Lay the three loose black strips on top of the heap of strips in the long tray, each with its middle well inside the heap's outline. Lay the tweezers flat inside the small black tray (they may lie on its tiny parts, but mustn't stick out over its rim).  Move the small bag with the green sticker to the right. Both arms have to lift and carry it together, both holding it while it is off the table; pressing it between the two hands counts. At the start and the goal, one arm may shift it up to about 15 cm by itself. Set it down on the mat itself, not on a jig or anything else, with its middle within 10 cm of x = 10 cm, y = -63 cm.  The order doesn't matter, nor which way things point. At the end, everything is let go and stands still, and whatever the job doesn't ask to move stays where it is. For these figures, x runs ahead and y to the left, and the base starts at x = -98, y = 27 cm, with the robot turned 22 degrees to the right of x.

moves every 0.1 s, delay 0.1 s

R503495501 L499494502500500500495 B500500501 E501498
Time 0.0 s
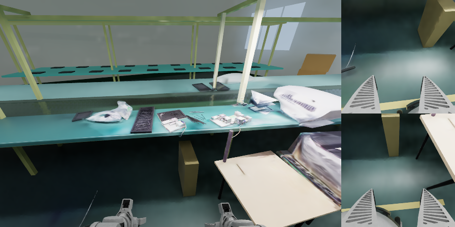C527 R561718347500588548600499502119e552610231 L447715352499586551600502500119e438610233 E500527

R506491502499499500500 L497490504501500500495
R513480504498497500500 L494478509502501500495
R518471507498495499500 L491468511502501500495
R527458510498493499500 L487454516503501499495
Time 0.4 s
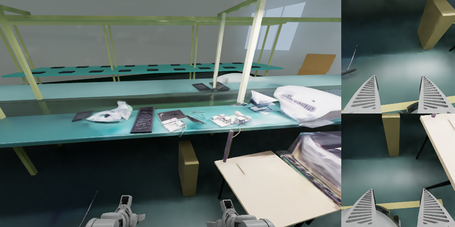C527 R564713347498589546600499505119e556610233 L446708354499585552600502499112e436610233 E500527

R533450511497492499500 L485445520504502499500
R539444513496491498500 L483438524505502500500
R540441514498490499500 L483435525505502500500
R528462511498495498500 L489459516503501500500
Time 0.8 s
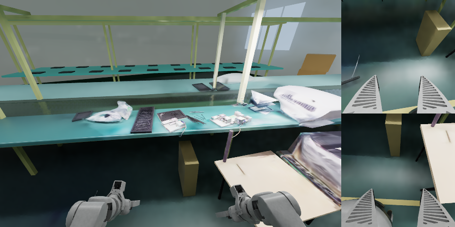C527 R574694351492591541599501517119e573610239 L440687362501582557600501497109e431609235 E500527

R534463509496495494500e586465531 L489459517503502500500
R539451509494493495500e595447540 L487447520503502499500
R555432513494491495500e599430546 L485450523506502500500
R550443512496493495500e577439535 L488459516
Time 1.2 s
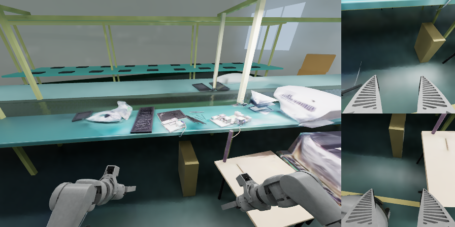C527 R580682354489592537597502525119e598601248 L436668369504579561600500494109e423607240 E500527

R555439515497493494500e562435533 L486451517501501500500e428459524
R552439517497492495500 L475435522502501502500e422448532
R546438517497492496500 L469418528503501502500e424440537
R547436517497492496500 L464404533505502502500e429435539
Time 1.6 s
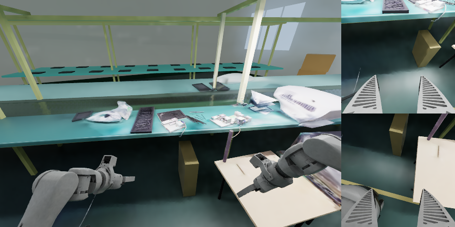C527 R596660358488595530593500537119e621577260 L435657374507577564600498491109e409599245 E500527

R546435517497492497500e523435522 L462394537506502502500e437431539
R546431522499493497500e515446520 L461393538507501502500e447432536
R543428527501493498500 L463398537508501502500e459436531
R531439524501494499500 L469420531507500502500e473449521
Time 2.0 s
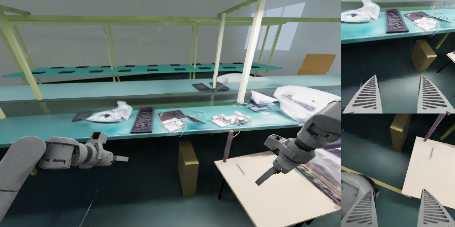C527 R612640360488597520588501548119e629557269 L427627384510574567599498488109e392581255 E500527

R524447521501495500500 L479446523505500502500
R514462516501496500500 L488468514503500501500
R508474512502498500500 L493479508e489474501
R502488506 L497491502e491479498
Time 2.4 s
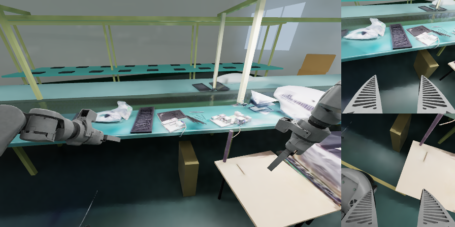C527 R621624366488598519585500553119e629550273 L420608392509570571599500487109e385568261 E500527

R501496502 L495495502
hold
hold
hold
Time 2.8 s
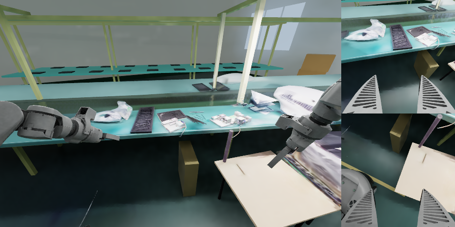C527 R622622367488597519584500554119e629549274 L419606392509569571599500487109e383564261 E500527

B505502501
B509504501
B514506501
B517508501
B519509501
B520509501
B520509502
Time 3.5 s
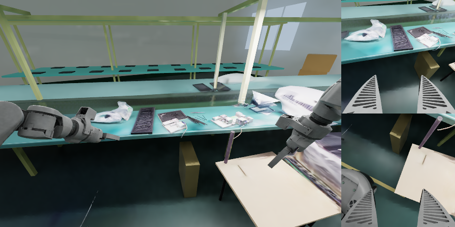C526 R626621368488597519585500553119e633548275 L424605394509569571599500487109e387563262 E500527

B520509502
B520510501
B519510501
B519510501
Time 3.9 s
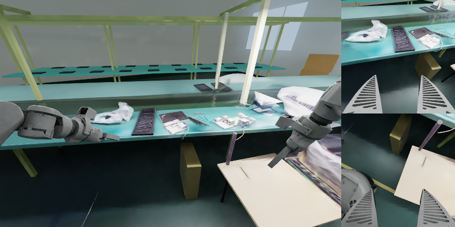C527 R623623363488597519585500553119e630550270 L421607390510569571599500486109e384565259 E500527

B519510502
B520509502
B520509501
B520509501
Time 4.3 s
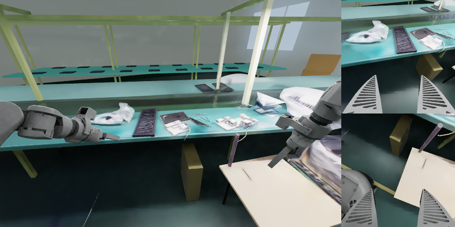C527 R621620365488597519584500554119e629547272 L418604390509569571599500488109e382561258 E500527

B520509501
B520510501
B520510502
B520510502
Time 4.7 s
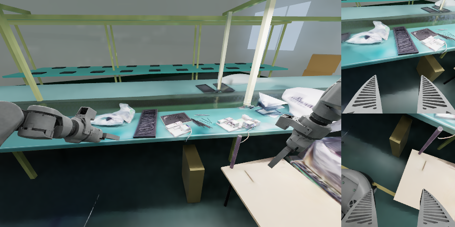C527 R620621371488597519584500554119e628548279 L418605396509569571599500488109e382562264 E500527

B520510501
B519509501
B519509501
B519509502
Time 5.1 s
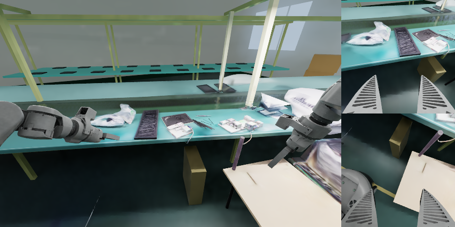C526 R623623370488597519584500554119e631550277 L421607394509569571599500488109e385564262 E500527

B519509502
B520510501
B520510501
B520510501
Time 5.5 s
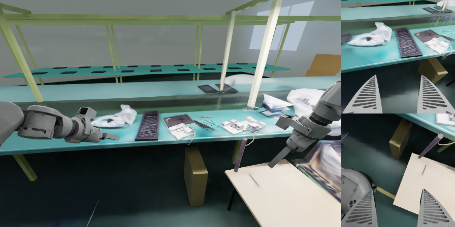C528 R623626368488597519584500554119e630553275 L421610394509569571599500487109e384567262 E500527

B520509501
B520509502
B520509502
B520509501
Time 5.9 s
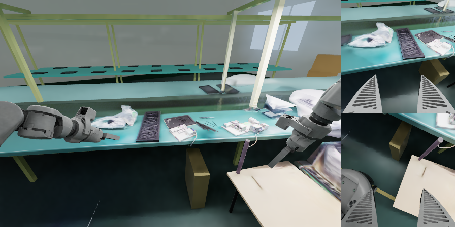C528 R620625364488597520585500552119e626552271 L418609394511569571599500485109e379567263 E500527

B519510501
B519510501
B519510501
B520509502
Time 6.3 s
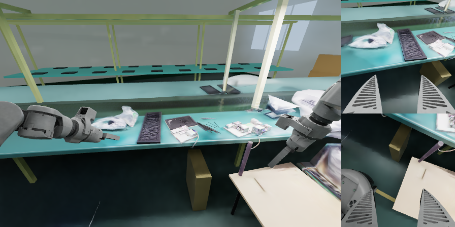C527 R623626367488597519584500554119e631553275 L420610391508569571599500488109e385568259 E500527

B520509502
B520509501
B520509501
B520510501
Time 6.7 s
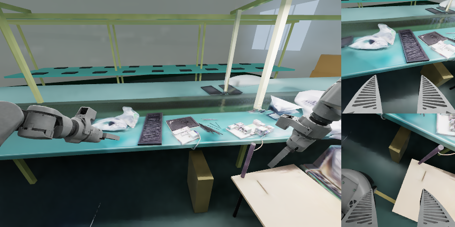C526 R625619372488597519584500554119e633546279 L422603396509569571599500488109e387560264 E500527

B520510501
B519510501
B519509502
B519509502
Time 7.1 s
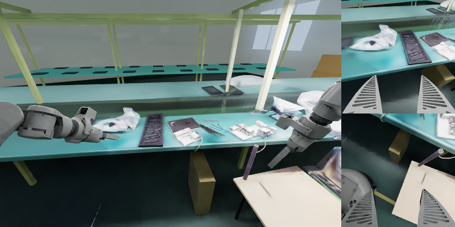C527 R621625366488597519584500554119e628552273 L418609391509569571599500487109e382567260 E500527

B520509502
B520509501
B520510501
B520510501
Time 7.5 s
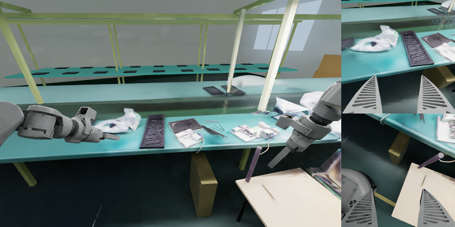C527 R623623367488597519584500554119e631550274 L421608393509569571599500487109e384565261 E500527

B520510501
B520509502
B520509502
B519509501
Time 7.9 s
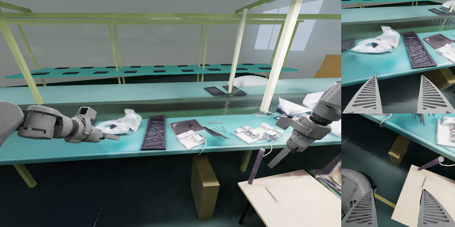C527 R625626372488597519584500554119e633553279 L423610397509569571599500488109e387567265 E500527

B519509501
B519510501
B520510501
B520510502
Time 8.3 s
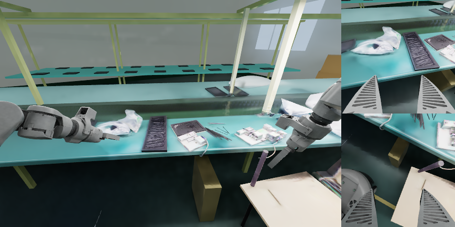C527 R622623363488597519585500553119e629550270 L420608389509569571599500487109e383565258 E500527

B520509502
B520509501
B520509501
B519509501
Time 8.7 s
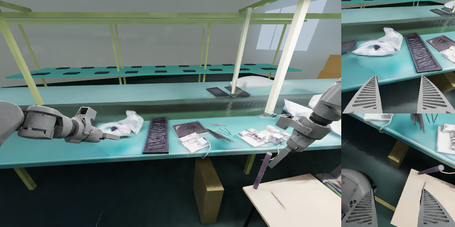C527 R621621369488597519584500554119e629548276 L419605394509569571599500487109e383563262 E500527

B519510501
B519510502
B520510502
B520509502
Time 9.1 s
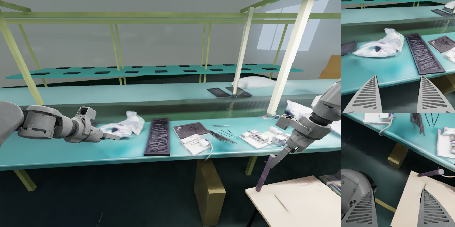C527 R623622371488597519584500554119e631549278 L420606395509569571599500488109e385564263 E500527

B520509501
B520509501
B520509501
B520509501
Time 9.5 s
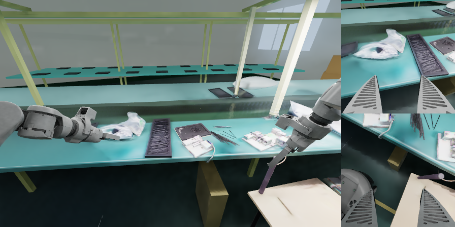C527 R622626370488597519584500554119e631553277 L420610394509569571599500488109e385567262 E500527

B520510501
B520510502
B519510502
B519510501
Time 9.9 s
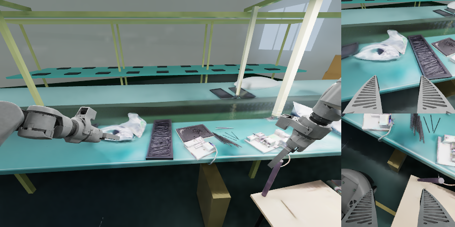C527 R620621371488597519585500553119e627548278 L418605397509569571599500487109e381562266 E500527

B519509501
B519509501
B520509501
B520509501
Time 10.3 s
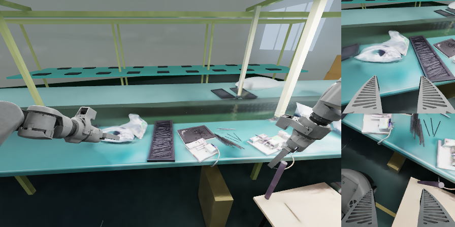C526 R622617367488597519584500555119e631544274 L419601391508569571599500488109e384558259 E500527

B520509501
B520509502
B520510502
B520510502
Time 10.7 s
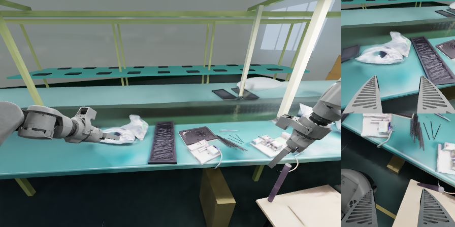C527 R623624367488597519584500554119e631550275 L420608393509569571599500487109e384565261 E500527

B520510501
B520509501
B519509501
B519509501
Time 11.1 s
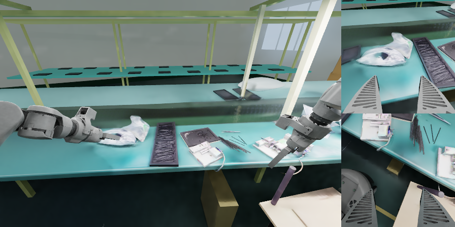C527 R619621368488597519584500554119e627548275 L417605393509569571599500487109e380563262 E500527

B519509502
B520510502
B520510501
B520510501
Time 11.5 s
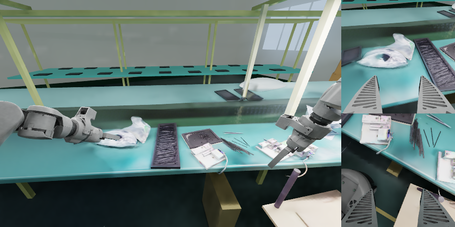C527 R618627368488597519584500554119e625554276 L415612393509569571599500487109e379569262 E500527

B520509501
B520509501
B520509502
B520509502
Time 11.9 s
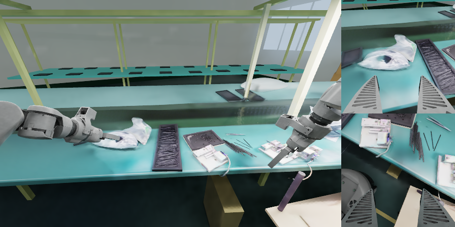C526 R622620371488597519583500555119e631547278 L419604392508569572599500489109e385562260 E500527

B520510501
B519510501
B519510501
B519509502
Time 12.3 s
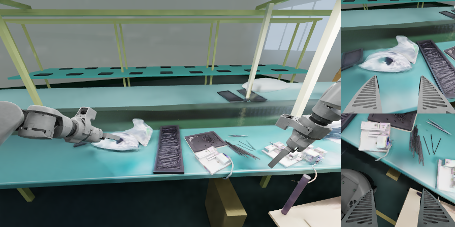C527 R616627369488597519585500553119e623553276 L414611395509569571599500487109e377568264 E500527

B520509502
B520509502
B515507501
B511505500
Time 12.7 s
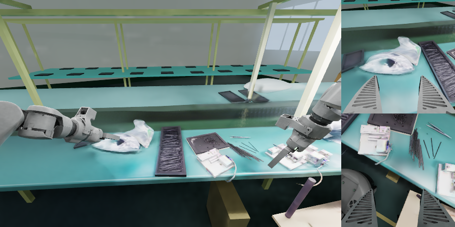C527 R621626370488597519585500553119e628553277 L419610396509569571599500487109e382567265 E500527

B506503500
hold
hold
hold
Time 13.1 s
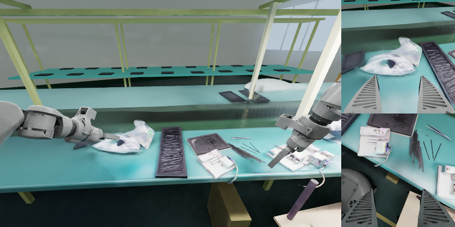C527 R621624368488597519584500554119e629551276 L418608392509569571599500488109e383565261 E500527

hold
B507501501
B512501501
B516501502
B520501502
B521501502
B521501502
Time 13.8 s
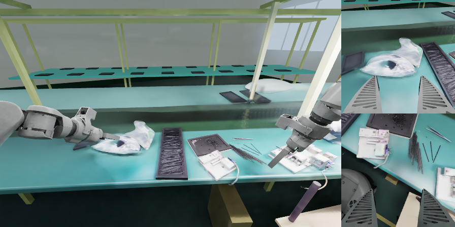C527 R622622370488597519584500554119e631549277 L420606394508569571599500488109e385563262 E500527

B521501502
B521501502
B521501502
B521501501
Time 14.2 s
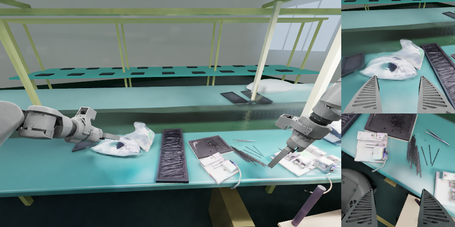C527 R622621370488597519584500554119e630548277 L420605393509569571599500488109e384563262 E500527

B522501501
B522501502
B522500502
B521500502
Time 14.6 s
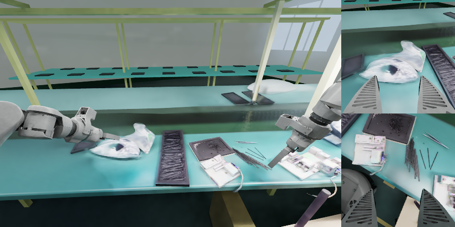C527 R620622368488597519584500554119e629549276 L418606393509569571599500488109e382563261 E500527

B521500502
B521501502
B521501502
B521501502
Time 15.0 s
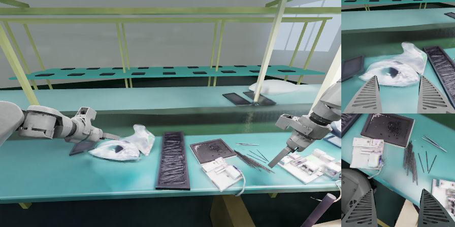C527 R622622366488597519585500553119e629549273 L420606394510569571599500486109e382564262 E500527

B521501502
B521501502
B522501502
B522500502
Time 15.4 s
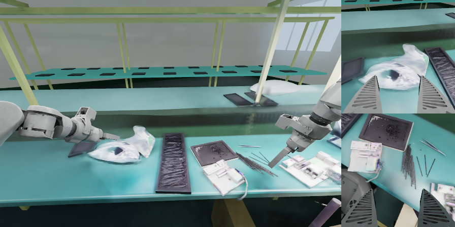C527 R620622368488597519584500554119e628548275 L418606393509569571599500487109e382563262 E500527

B522500502
B522500502
B521501502
B521501502
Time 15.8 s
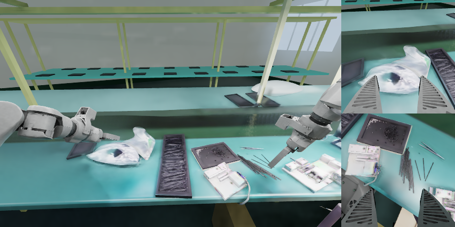C526 R620620369488597519584500554119e628547276 L418604393509569571599500488109e382562261 E500527

B521501502
B521501502
B521500502
B521500502
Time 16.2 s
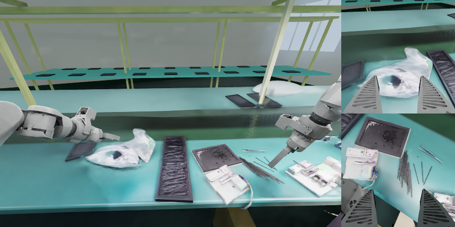C527 R624623368488597519584500554119e631550275 L421607394509569571599500487109e385564262 E500527

B521500502
B521501502
B522501502
B522501502
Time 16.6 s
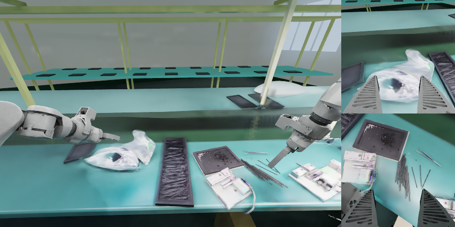C527 R622619372487597519583500556119e632546279 L419603392507569572599500490109e386561259 E500527

B522501502
B522501502
B521501502
B521501502
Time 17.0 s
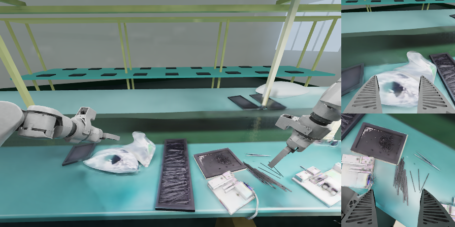C527 R624623370488597519584500554119e632550278 L421607395509569571599500488109e386564263 E500527

B521500502
B521500502
B521500502
B521501502
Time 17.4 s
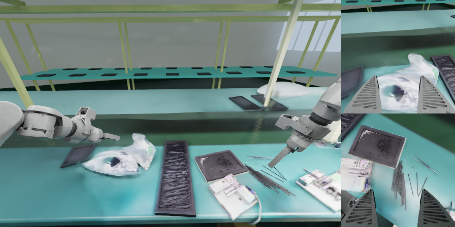C526 R622623367488597519584500554119e629549274 L419607393509569571599500487109e383564261 E500527

B521501502
B521501501
B522501501
B522500502
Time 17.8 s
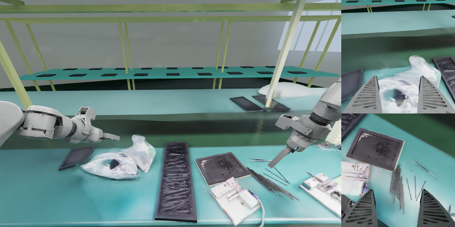C527 R623623371488597519584500555119e632550278 L421607393508569572599500489109e386564261 E500527

B522500502
B522500502
B521501502
B521501502
